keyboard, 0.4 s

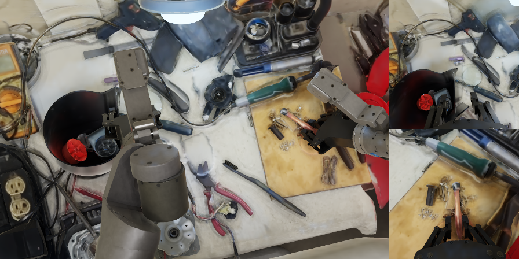R 219 937 312, -45 82 35, 61 0 79, 17. L -109 790 292, -25 73 63, 96 13 24, 39. Camera 965, 0 95 31, 100 0 0

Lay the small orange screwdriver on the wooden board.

R> d7 r23 s11 e1 z3 L> d99 f33 w2 k4 e21 l2 z6
